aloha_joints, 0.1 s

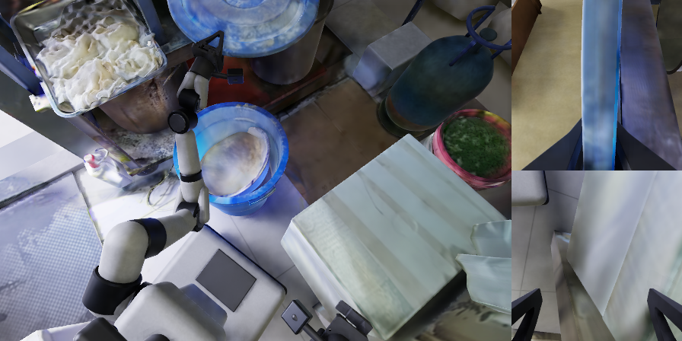R joints -152 114 -115 -142 4 28 -90, 202 -259 703, 32 0 -95, 95 -4 32, 89. L joints -17 -8 34 -119 -90 -22 -38, 624 360 774, 97 20 11, 9 8 -99, 18. Camera 216 -51 1324, 26 19 -95, 58 -81 0
[-0.289, -0.148, 0.594, -2.075, -1.579, -0.389, -0.657, 0.20, -2.655, 1.987, -1.999, -2.479, 0.072, 0.492, -1.576, 0.99]

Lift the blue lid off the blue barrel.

[-0.302, -0.152, 0.594, -2.057, -1.589, -0.370, -0.650, 0.00, -2.656, 1.992, -2.005, -2.489, 0.066, 0.499, -1.576, 0.99]
